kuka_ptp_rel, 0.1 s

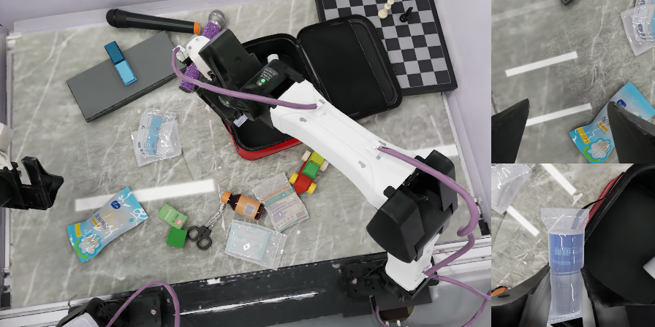R joints 36 121 106 -40 -6 -6, 410 8 134, 39 41 -83, 70 -71 -2, 29. L joints 24 74 55 -35 26 31, 308 390 162, 66 -18 -73, -26 -97 1, 85. Camera 146 -5 767, 20 -2 -98, -14 -99 -1

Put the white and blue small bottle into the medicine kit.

R: PTP_REL {A1 -0.90, A2 0.69, A3 1.00, A4 -0.63, A5 1.34, A6 1.74}
R: GRIP(22.4)
